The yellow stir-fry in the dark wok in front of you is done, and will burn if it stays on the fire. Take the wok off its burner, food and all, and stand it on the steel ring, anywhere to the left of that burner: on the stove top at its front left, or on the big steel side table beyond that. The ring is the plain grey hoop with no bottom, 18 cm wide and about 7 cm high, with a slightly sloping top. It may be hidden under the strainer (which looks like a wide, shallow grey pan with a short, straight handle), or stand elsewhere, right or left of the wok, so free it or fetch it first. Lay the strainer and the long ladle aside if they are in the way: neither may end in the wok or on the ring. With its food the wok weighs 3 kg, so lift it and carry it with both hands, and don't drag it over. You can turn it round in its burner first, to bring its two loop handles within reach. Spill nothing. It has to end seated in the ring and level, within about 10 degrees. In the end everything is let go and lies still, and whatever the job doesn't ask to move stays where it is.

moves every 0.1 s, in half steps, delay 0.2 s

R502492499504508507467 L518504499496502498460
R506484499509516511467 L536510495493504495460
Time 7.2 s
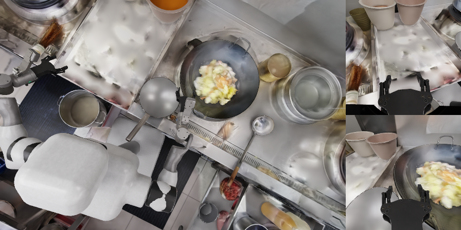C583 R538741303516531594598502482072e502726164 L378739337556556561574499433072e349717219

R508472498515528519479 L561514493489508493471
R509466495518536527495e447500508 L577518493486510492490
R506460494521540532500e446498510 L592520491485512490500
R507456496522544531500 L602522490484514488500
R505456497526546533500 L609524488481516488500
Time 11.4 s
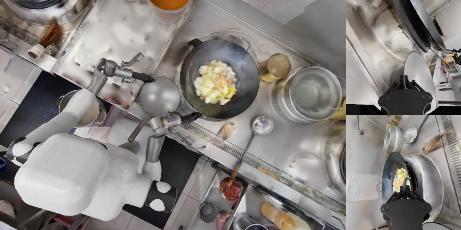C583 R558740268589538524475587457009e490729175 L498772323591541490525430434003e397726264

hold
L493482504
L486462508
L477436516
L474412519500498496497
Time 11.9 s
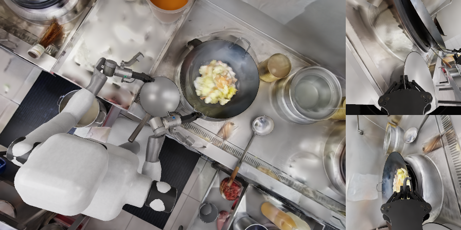C583 R558740268589538524475587457009e490729175 L496771323590543490526430434003e396726264

L443422526500488493497
L410446528500478493497
L383480525499470494497
L379490523500468493497
L376498520499468494497e437510430
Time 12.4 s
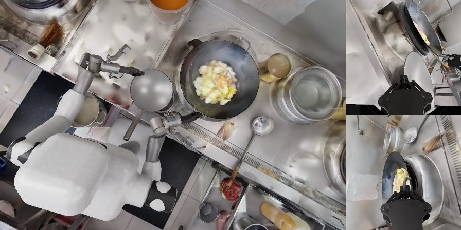C583 R558740268589538524475587457009e490729175 L479759330590544501535430437003e386728259

L377498522500468493497e442504434
L377500522501468495497
L376500520500468493497
L375496523500468493497
L376498525500468493497
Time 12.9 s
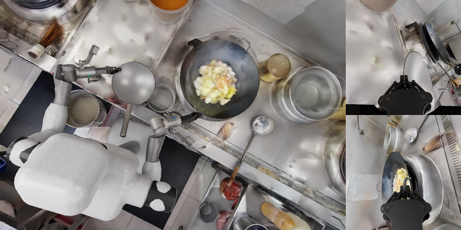C583 R558740268589538524475587457009e490729175 L446761337586542528551430450003e373730242

L377496527501468495497
L376496525501466495497
L377496527502466492497e478492466
L379498526502468492497e479492475
L374502526502468496497
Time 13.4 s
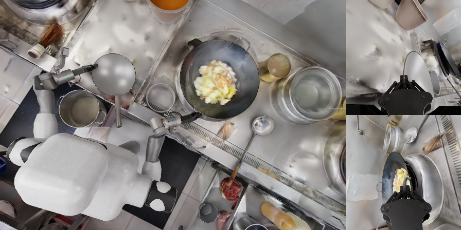C583 R558740268589538524475587457009e490729175 L412764343574540553562429467003e368730230

L375498528503466494497
L380498527503468494497
L381500526503468494497
L412520523503476494497
L440538520503484494497
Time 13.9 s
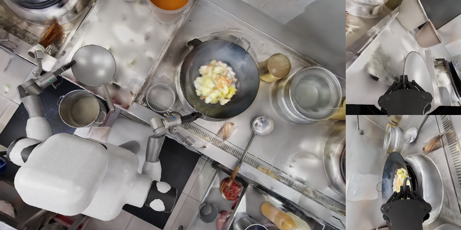C583 R558740268589538524475587457009e490729175 L379768349556540573568428487003e366729227

L476538511503494494497
L496528509504498495497
L507508508
L507490508
L508480509504502495497
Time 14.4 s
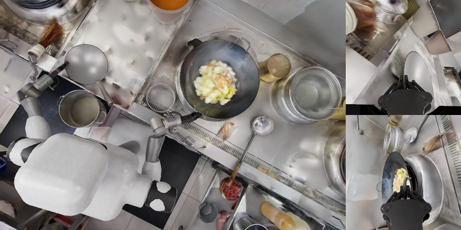C583 R558740268589538524475587457009e490729175 L367779351548539579569427495003e365728229

L508480509504502495497
L508482509505500497497
L507482508505500497497
L506488506
L504492502
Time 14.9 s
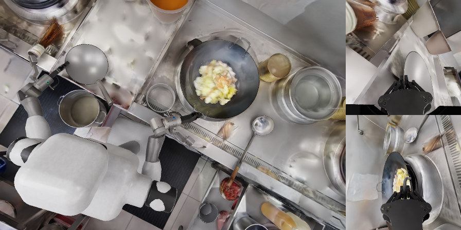C583 R558740268589538524475587457009e490729175 L367779352548538579568427494003e365728230

L503496501
hold
hold
hold
L500512500
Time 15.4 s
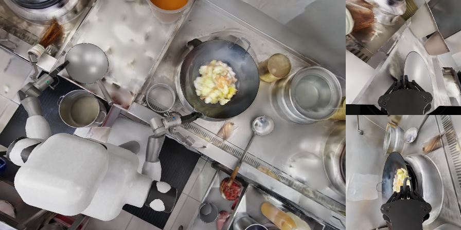C583 R558740268589538524475587457009e490729175 L368777352549537579568427493003e365728230

L500526500
L500534500
L498532501
L498524501
L498528497
L496526493496500500525
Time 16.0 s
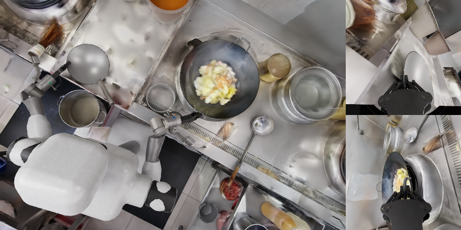C583 R558740268589538524475587457009e490729175 L368782353549535580567426491003e365728232

L495522491494500501525
L495522491493500504519
L496522489493498504500
L496522489495498503500
L497522490
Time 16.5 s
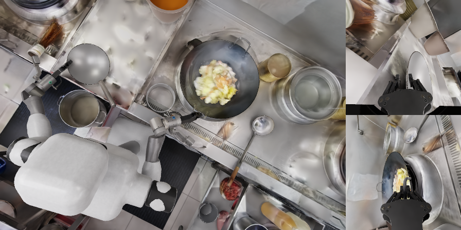C583 R558740268589538524475587457009e490729175 L369782354549534580566426491026e365728233

L497520490
L497520490494500501500
L496520489494500501500
L496522489495500503500
L497522490495500503500
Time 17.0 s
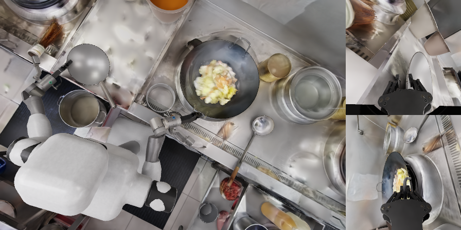C583 R558740268589538524475587457009e490729175 L369782354549534580566426490026e365728233

L497522490495500503500
L494520490495498503500
R505496497498498501492 L486508476492498502500
R510492494498494501492 L478494462492498502500
R516486488498492501492 L469482451
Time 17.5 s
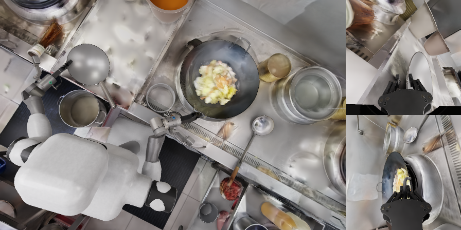C583 R558740268589538524474586457009e490729174 L368782353550534580566426490026e365728232

R522484485496492500492 L467478447
R524482482496492500492 L468470452496500505509
R527482478496490500492 L475450464499500503509
R519486480496494498492 L485466481501500502505
R519486480496496498492 L507468489502504503500
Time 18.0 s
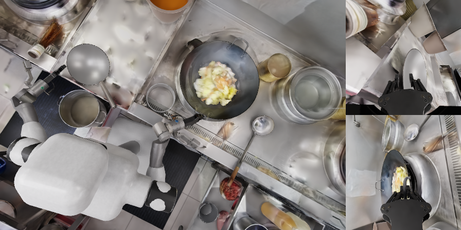C583 R560739265585542530476584452009e495728169 L362774343549536579567426493032e363727222

R525484483496492500492 L528452489503510505500
R524484489497494499492 L519462494503508505500
R524488486496496498492e499492482 L535488494503512510500
R525488483497494499492e498488476 L560498491504518511500
R521490481499494498492 L561498493506518510500
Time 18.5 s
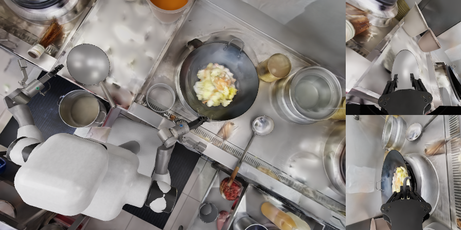C583 R564736262583544535479582447009e501726162 L366764340553536577568428487035e361725218

R522490483498494497492 L558508492506520510500
R527490487496494498492 L566514490507522512500
R531488489497494499492 L568516491507522512500
R530492488499492498492e506488478 L570512490508524509500
R532490491500492496492e502488480 L570512490509524511500
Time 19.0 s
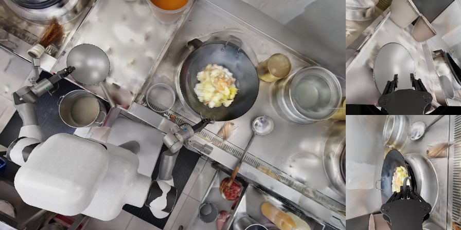C583 R568735260579546540482581444009e503723157 L382765338562537569571436470035e360725217

R532490491500494496492 L569514492507522512500
R529490490500494496492 L571510491507522512500
R528490489500492496491 L573506490509524511500
R528490489501492497491 L571508491509522511500
R528492489500492496491 L569512492509522511500
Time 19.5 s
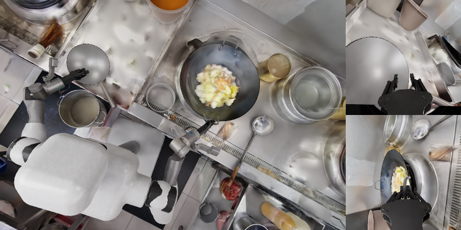C583 R574735259576546547487580442009e506719151 L400769335572539558568446451035e359724220

R528492489500492496491 L572508493509524511500
R528494489498494497491 L569506492507522512500
R529496490498494497492 L571506491509522511500
R531494494499492498492 L572508493509522511500
R530496492499492498492 L570510494509522511500
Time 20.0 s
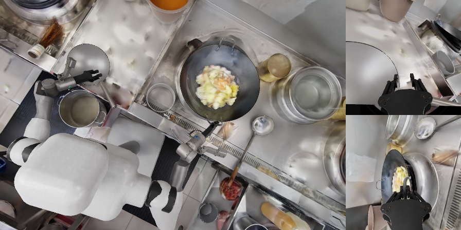C583 R579734257572545553493580441009e509715146 L418771333578543545561456435035e358725225

R529496490498494497492 L569512495509522511500
R530496492498494497492 L568514493509522511500
R530496492499492498492 L568510493509522511500
R530496492498492497492 L569510492509524511500
R532498491498494497492 L570510494509524511500
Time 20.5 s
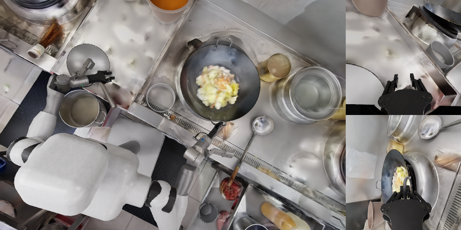C583 R584734257567545559499580440009e513711143 L436774330582548532550467420035e360726234

R534498495498494497492 L569512495509522511500e527508540
R534498499499494498492 L570508494509522511500e532508539
R535496501501494497492 L574508492509522511500
R535496501501494497492 L570510494509522511500
R534496503502494496492 L570512494508522509500
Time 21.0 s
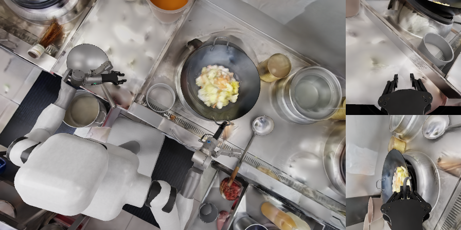C583 R590734257562545565504580440009e516709141 L454777328582554518535477409035e366727244

R531500501502494496492 L573510495510522510500
R526502501503494498492 L570510494510522510500
R524504502503492498492 L572508493508522509500
R525506504503492498492 L572508493509522511500
R525506504504494500492e507506508 L570508494509522511500
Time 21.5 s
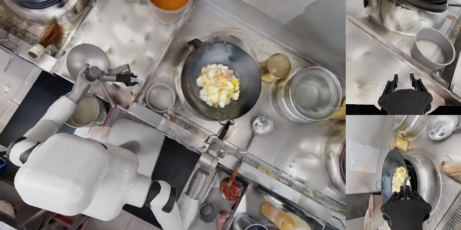C583 R595735258557543570509581442009e519708141 L471781325579561506518487402035e374727255

R523506503504496500492e505508509 L575514489510524513500e559490547
R521504504504498500492 L583502480506522506500
R500500500500500500492 L500500500500500500500
R500500500500500500492 L500500500
L506498499
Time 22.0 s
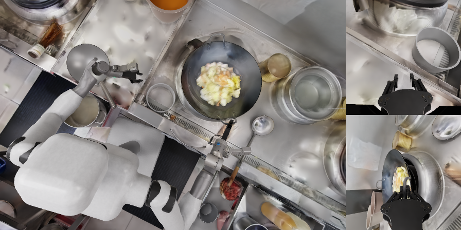C583 R599736260553541574513583446009e521708142 L477780329575566503510494401034e380725263

L499498505
L498498504
L498498504
L498500504
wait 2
R503500501501504497521 L499478503503502501500
R502500499499508494521 L498456501
R500500500499512491517 L518444495504508502500
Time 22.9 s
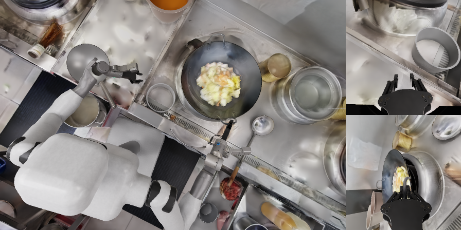C583 R599736260554540574513583446010e521708142 L477779329575566503510493401034e380725263

R498500501500516488500 L539444487505512504500
R498502501499520487500 L567470480506512503500
R497500502498520485500 L584498473506512503500
R495500503500522484500 L588516468505512504500
R495500503500524484500 L588518473505512504500
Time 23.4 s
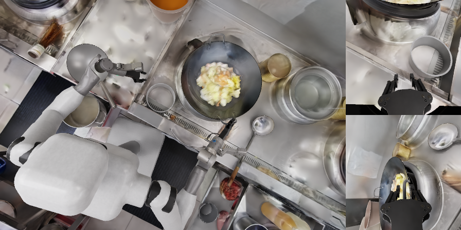C583 R600736259568534565514581443029e517712145 L486770326573568500503497400034e383723267

R495504503501522486500 L579524478504510502500
R497504502500522484500 L571528483502508503500
R498504501499520487500 L555534487
R496504505500518488500 L546532492
R498502501500516488500 L535534496
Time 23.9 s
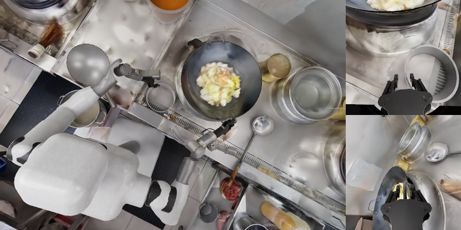C583 R600735258585522549515578439029e513719152 L505776321571571496495500400034e398722270

R497504502500512493500 L531530498
R498502501500508496471 L518516499500500500465
R497502502500502500471 L506504499500500500465
R498502501500500500483 L502500499502500499478
R498500501500500500491 L502500499502500499492
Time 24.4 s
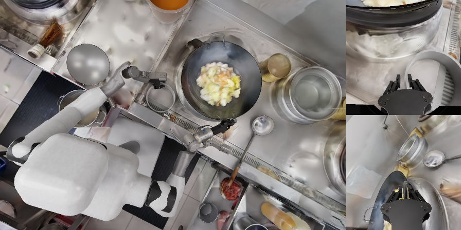C583 R600735258591516539514577437013e511723158 L512782320571571496494500400015e406721270

R498500501500500500491 L502500499500502500492e494494510
R498500501500500500491 L502502499500500500492e495494512
hold
hold
hold
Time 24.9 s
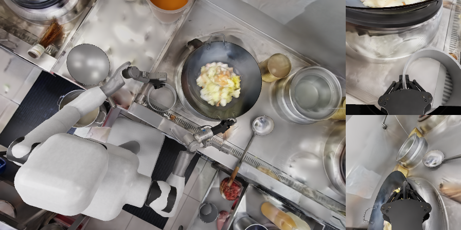C583 R600735258591516539514577437009e511723158 L513782320571571496494501400008e405721271

hold
L500478500
L500458500
L504426500
L506406499
